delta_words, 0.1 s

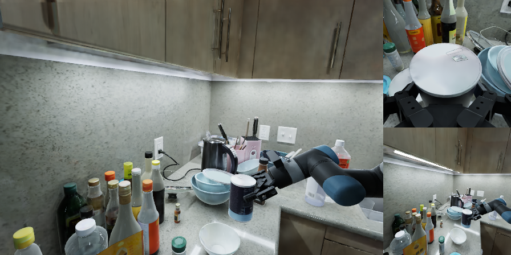R 199 353 596, -84 54 12, 14 0 99, 83. Camera 524, 1 21 98, 100 -3 0

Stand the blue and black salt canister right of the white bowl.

R right 41 down 51 near 4 tipaway 0 close 40
